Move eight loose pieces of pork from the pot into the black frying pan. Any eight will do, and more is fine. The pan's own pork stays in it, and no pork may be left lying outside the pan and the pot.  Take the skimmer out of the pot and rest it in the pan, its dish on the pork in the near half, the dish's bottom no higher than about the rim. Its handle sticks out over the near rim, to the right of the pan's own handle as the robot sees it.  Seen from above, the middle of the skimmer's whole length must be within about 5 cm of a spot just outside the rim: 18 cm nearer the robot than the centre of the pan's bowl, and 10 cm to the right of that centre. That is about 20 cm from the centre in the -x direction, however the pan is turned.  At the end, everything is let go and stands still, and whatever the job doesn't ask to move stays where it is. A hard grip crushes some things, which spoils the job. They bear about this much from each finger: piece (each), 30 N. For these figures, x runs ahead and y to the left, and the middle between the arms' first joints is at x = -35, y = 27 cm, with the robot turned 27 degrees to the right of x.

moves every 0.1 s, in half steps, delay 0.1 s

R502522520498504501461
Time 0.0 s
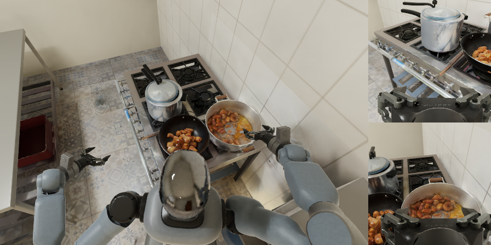C556 R594706385482556581598502520103e590617251 L398745370536558573590501456104e394715228

R503544541494508502461
R497540534494506502471
R500536535494508500489
R501546546492512500500
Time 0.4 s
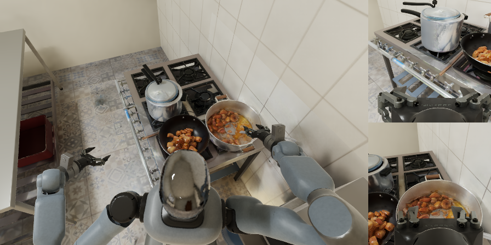C556 R595714393487559580599503514065e594616261 L398745370536558573590501456104e394715228

R498540538494508502500
R498540538492510502500
R503546547490514501500
R498540536492510500500
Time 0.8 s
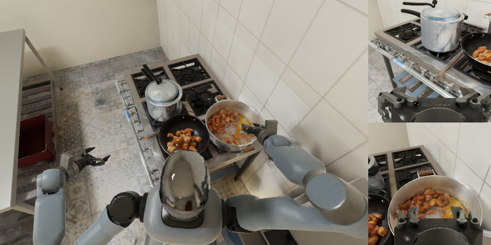C556 R595722400493562578600504506064e597616273 L398745370536558573590501456104e394715228

R500542537492512500500
R503548547490516501500
R500540537490512503500
R501538539490512501500e529524556
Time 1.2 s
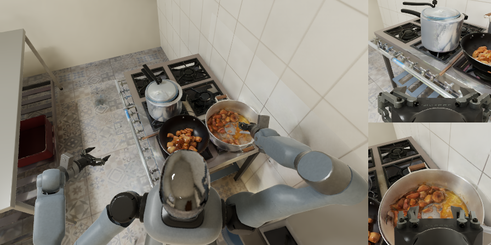C556 R595731408500568574600505495064e599617288 L398745370536558573590501456104e394715228

R503544547490518501500e534532569
R497538540492514502500
R497538540490514503500
R501546548488518501500e524540570
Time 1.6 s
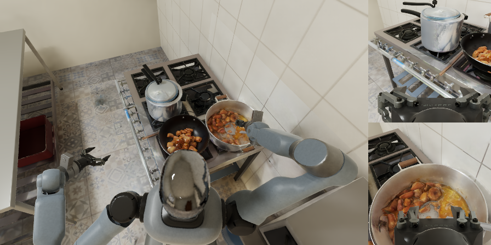C556 R596739416507573568598506484064e603621301 L398745370536558573590501456104e394715228

R501538541492512500500e540546553
R500538542493514504500
R501544548490518503500
R501538541492512500500e517544558
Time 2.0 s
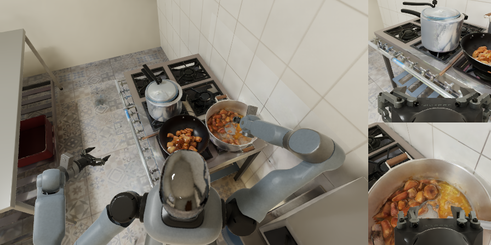C556 R596748424514578561596505472064e606629313 L398745370536558573590501456104e394715228

R504538543492512500500e542566550
R504546549490518503500
R500538542492514502500
R501538541492512502500e526572547
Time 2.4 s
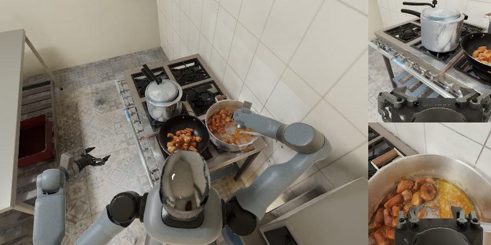C556 R597757432520582554592503462064e611641326 L398745370536558573590501456104e394715228

R503546547492514502500e524586554
R503542541495512504500
R503540539494512502500
R503540541494512500500e496564545
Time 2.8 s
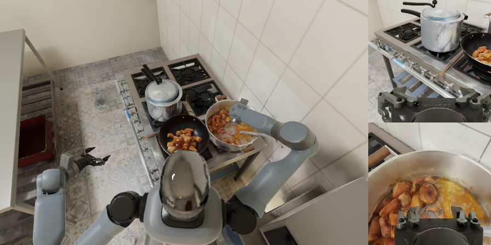C556 R598766441524585547588501452064e613655336 L398745370536558573590501456104e394715228

R500542537494510502500e497564540
R502524522497506503500
R503516518
R501520518500502500500e506540513
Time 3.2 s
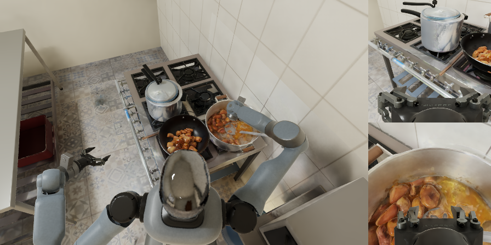C556 R598772446525587543586501449064e613664341 L398745370536558573590501456104e394715228

R500524515e510548512
R501522510498504501500
R503514512
R499510511e509536504
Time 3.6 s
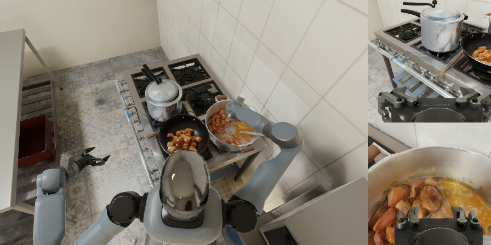C556 R598776448526587542585500447064e614670344 L398745370536558573590501456104e394715228

R500512508e516544499
R502516506499502502500
R502514508
R500506508e508532500
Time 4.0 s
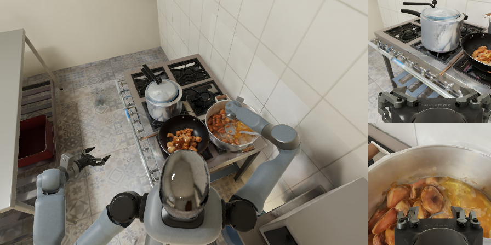C556 R598778450526587541585499447064e615676344 L398745370536558573590501456104e394715228

R497502503e512530497
hold
hold
hold
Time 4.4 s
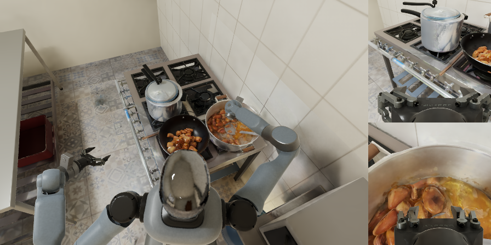C556 R598779450526587541585500447064e616680344 L398745370536558573590501456104e394715228

hold
R509508510
R518516520
R519528524
R516532520e496544509
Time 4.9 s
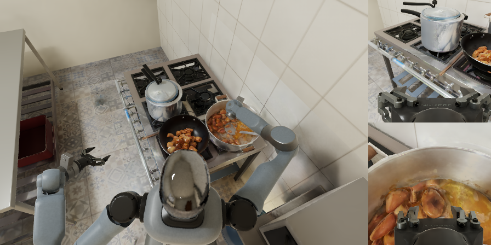C556 R600781453526587541585500447064e615682345 L398745370536558573590501456104e394715228

R513532515e500548506
R509526510
R507518510
R503514510
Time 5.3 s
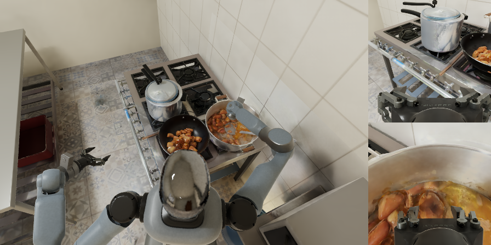C556 R603787456527587541585499447064e615688347 L398745370536558573590501456104e394715228

R500514508e499526502
R502514508e501528502
R504516505
R506512507
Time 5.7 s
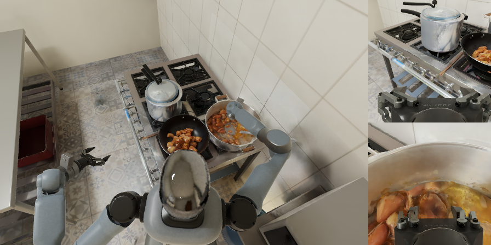C556 R603789457526587541585499447064e614692347 L398745370536558573590501456104e394715228

R500508506
R497504503500500500494
R498500501500500500494
R498500501500500500488
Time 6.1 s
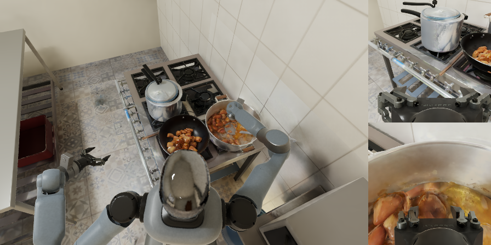C556 R604791458526587541585500447060e613693348 L398745370536558573590501456104e394715228

R498500501500500500488
R498500501500500500488
R498500501500500500488
R498500501500500500488
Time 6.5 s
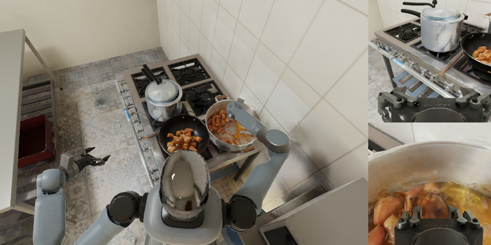C556 R604791458527587541585499447048e613693348 L398745370536558573590501456104e394715228

R498500501500500500488
R498500501500500500488
R500500500501500502494
R500500500501500502494
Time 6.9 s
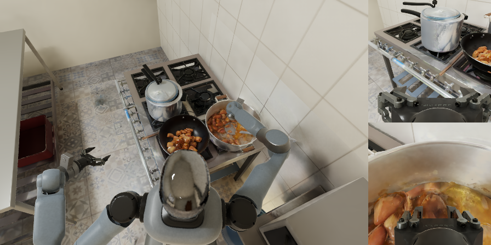C556 R604791458527587541585499447046e613693348 L398745370536558573590501456104e394715228

R500500500500500500494
R500500500500500500504
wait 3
R498484499
R496468499
R483450499
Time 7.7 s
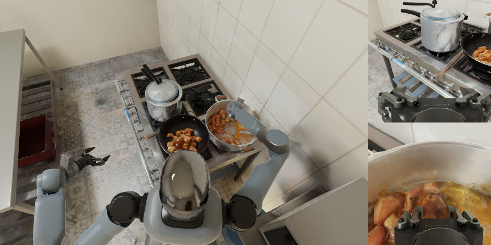C556 R603788458526587541584500446046e614692347 L398745370536558573590501456104e394715228

R472442496
R447434488500492500500
R430426483500486500500
R419426478500482500500e511476488
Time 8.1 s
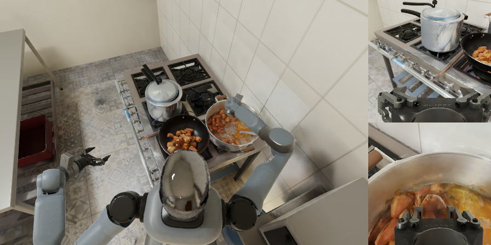C556 R596778456525587541586499449046e615687346 L398745370536558573590501456104e394715228

R416428476500482500500e509480489
R414434475501480502500
R412434475502478501500
R424446476502480499500
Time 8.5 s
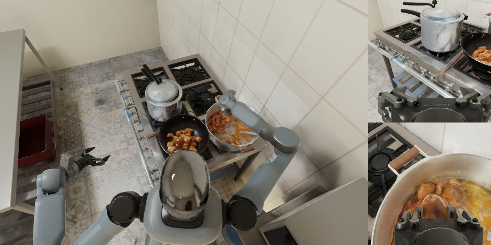C556 R580764451519588544592500460046e616682345 L398745370536558573590501456104e394715228

R431460478500482500500
R456476486500488500500
R452480487500488500500
R443480481499484498500
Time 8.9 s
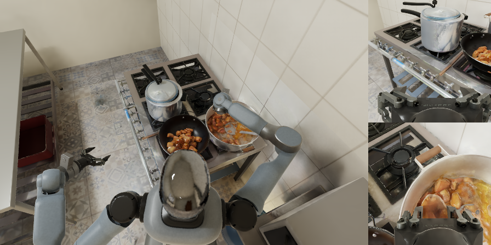C556 R568756447514588546596500471046e615678344 L398745370536558573590501456104e394715228

R448482486502486499500
R448490486500488500500
R441496482500486500500
R448496484500488500500
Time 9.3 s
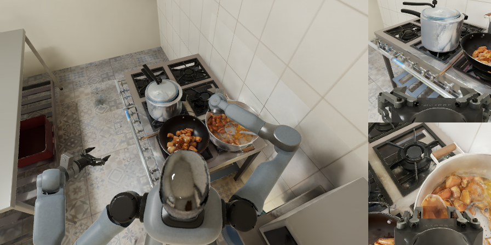C556 R557754444510588547598500480046e614677345 L398745370536558573590501456104e394715228

R450508485500488500500
R443516483502484499500
R449516483500486500500
R456524484500488500500
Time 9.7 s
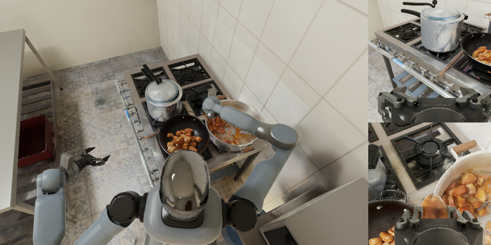C556 R546756440505587548599500489046e611677347 L398745370536558573590501456104e394715228

R448532484500486500500
R455530482499488498500
R460534484499490498500
R456542486500488500500
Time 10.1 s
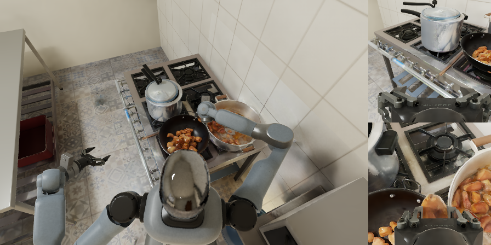C556 R537761438501587549600500497046e609679350 L398745370536558573590501456104e394715228

R463538486500490500500
R471542487499492498500
R466552489499488498500
R474548489498490499500
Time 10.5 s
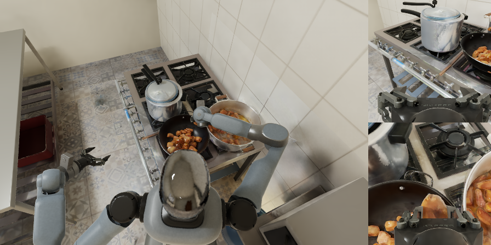C556 R529769435498587549600500505046e606682352 L398745370536558573590501456104e394715228

R483546492500494500500
R485548498502494499500
R485556490498494499500e484504511
R493530496e488492508
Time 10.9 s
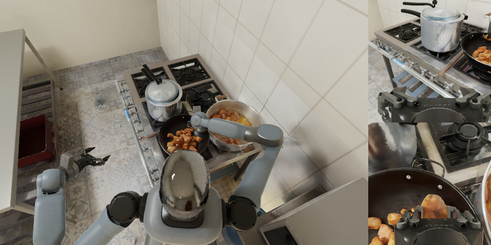C556 R525779433495587548599500510046e604687354 L398745370536558573590501456104e394715228

R499518502
R495520504502498499500
R493528498
R497524497
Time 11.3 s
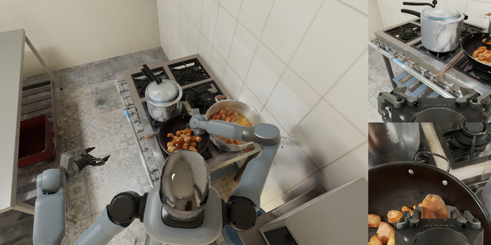C556 R523784433494587548599500512046e602687356 L398745370536558573590501456104e394715228

R496518501
R496514501
R498514501
R498516501500498500500
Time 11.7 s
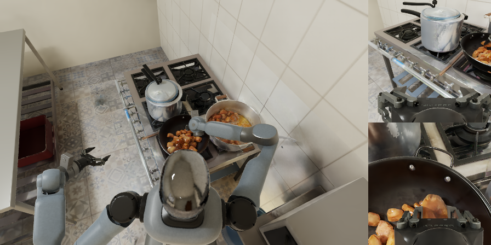C556 R522787433494587548599500512046e601689356 L398745370536558573590501456104e394715228

R498516501
R500510500499498498514
R500502500499498498511
R501500502502500499507
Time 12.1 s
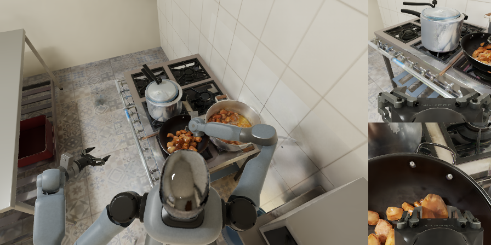C556 R522789433494588548599500513052e601690356 L398745370536558573590501456104e394715228

hold
hold
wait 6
R510464497
R518428497
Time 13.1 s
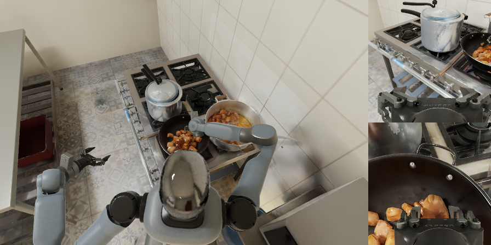C556 R523789433494587548599499513056e601689356 L398745370536558573590501456104e394715228

R531396508498508501494
R540392509496514501494e519432478
R553396518497520503488e518434476
R564402521496522501488
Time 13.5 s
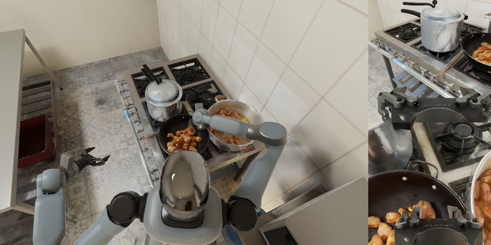C556 R531768433498589545600500504048e606678352 L398745370536558573590501456104e394715228

R569434522496520501488
R565456525498518501492
R552480514498514501495
R551494517498514501500
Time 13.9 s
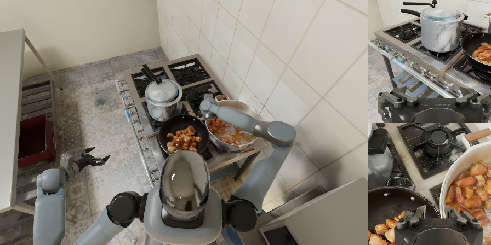C556 R543759436503590543600500492036e609673348 L398745370536558573590501456104e394715228

R561508516494516502500
R554510514496514501500e515524496
R554520514498512499500e515530496
R552530514496512501500
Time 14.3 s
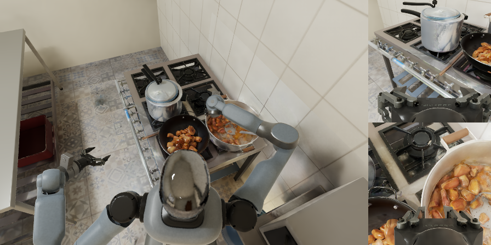C556 R555761439507591540598500482035e612675346 L398745370536558573590501456104e394715228

R548524513496512501500
R543528513496510501500
R538536510498510501500
R540538509498510501500e508534500
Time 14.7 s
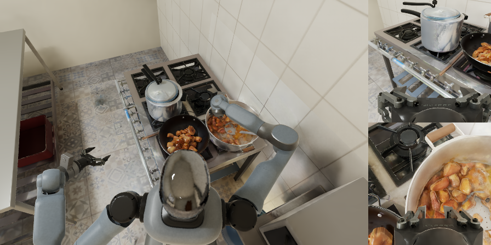C556 R563766442510592538597500476035e613679346 L398745370536558573590501456104e394715228

R523522506e508530500
R512518507
R510518507500502500500
R512522505
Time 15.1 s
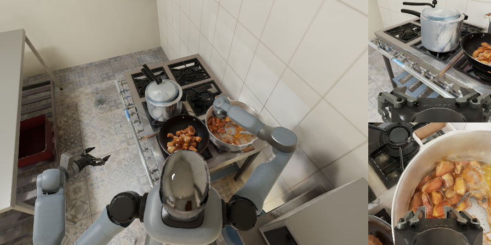C556 R568771443511592537596500472035e615683346 L398745370536558573590501456104e394715228

R507518504500502500500
R505516503
R506514505498502501500e501522502
R506514505e502524501
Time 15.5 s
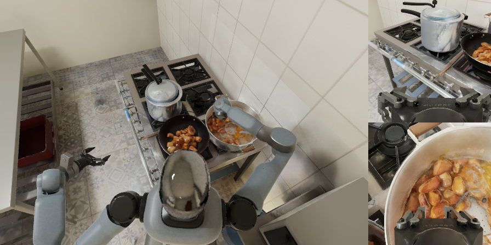C556 R569775443512593536596499471035e615685346 L398745370536558573590501456104e394715228

R504512505
R503510503
R501504504
hold
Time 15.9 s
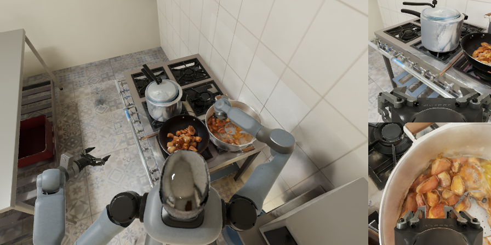C556 R571777444512593536596499471035e615688347 L398745370536558573590501456104e394715228

hold
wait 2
R502508514
R505518526
R510532526
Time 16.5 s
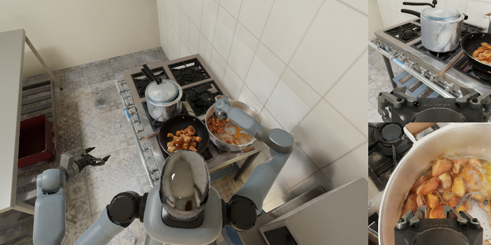C556 R571779446511593536596500471035e614689347 L398745370536558573590501456104e394715228

R510536520
R510534514
R507526510
R507522509
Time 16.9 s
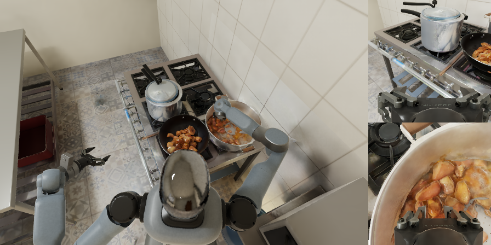C556 R572785450511593536596500471035e611692350 L398745370536558573590501456104e394715228

R504518505
R504516505
R502514506
R503516503
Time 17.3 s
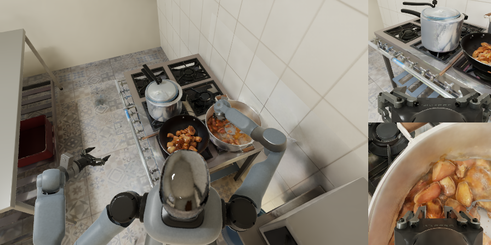C556 R573788452511593536596500471035e610694351 L398745370536558573590501456104e394715228

R503516503
R503512503
R502506501500502500494
R502502499500502500494
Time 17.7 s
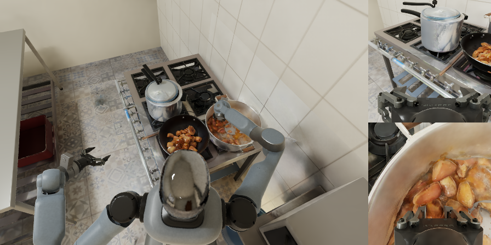C556 R573790452511593536596500470033e609695351 L398745370536558573590501456104e394715228

R500500500500500500488
R500500500500500500488
R499502498500500500488
R499502498500500500488
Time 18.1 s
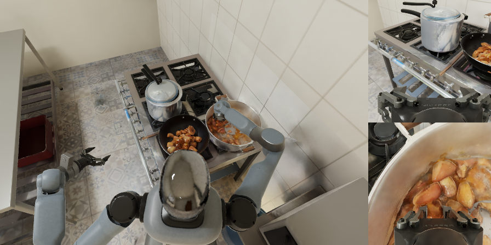C556 R573790452512593536595500470029e609695351 L398745370536558573590501456104e394715228

R500500500500500500494
R500500500500500500494
R502500499500500500494
R502500499500500500504
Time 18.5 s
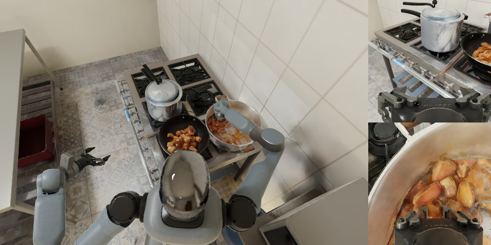C556 R573790452511593536595500470029e609695351 L398745370536558573590501456104e394715228

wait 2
R495488491
R489476484
R478456481
R472442481
R466418485504494501500
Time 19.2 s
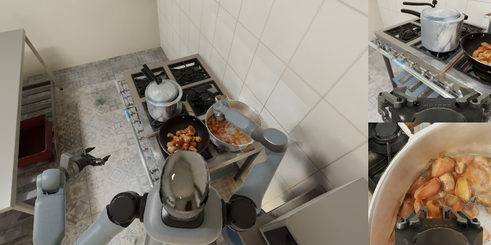C556 R571785448512593535595499470029e611692350 L398745370536558573590501456104e394715228

R463402488506490500500
R451398489509486502500
R441402490511484501500
R435432485508484500500e495458497
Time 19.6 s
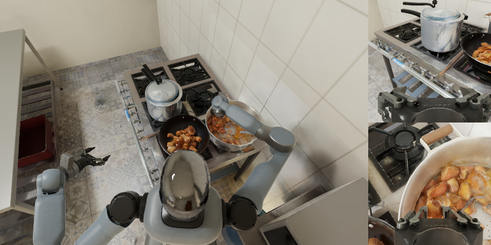C556 R563767446510591540597500477029e613685347 L398745370536558573590501456104e394715228

R429458485508486500500e488468503
R448482486504490499500
R446494484504490499500
R438498487508490500500
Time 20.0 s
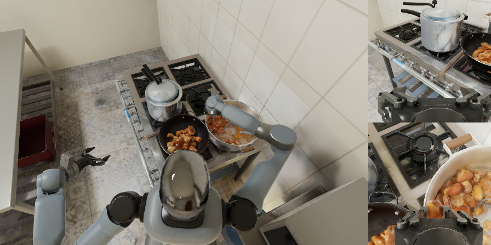C556 R552760443506589545599501485029e612680348 L398745370536558573590501456104e394715228

R444500487506490500500
R446508484504490501500
R438510489506488500500
R444512485504488501500
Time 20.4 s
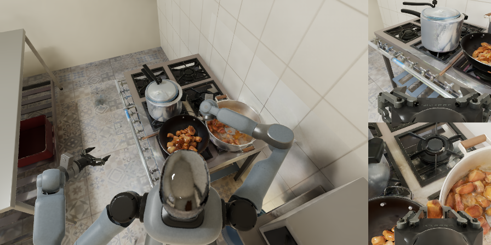C556 R541761440504587549600501491029e610680350 L398745370536558573590501456104e394715228

R451518487504490501500
R444524487506490500500
R450524485504490499500
R452528487504490499500
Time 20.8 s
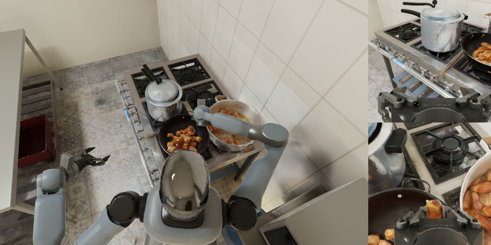C556 R529766437499585552600501500029e606683353 L398745370536558573590501456104e394715228

R449534490506490500500
R454532484502492499500
R459532487502492499500
R452538491506492500500
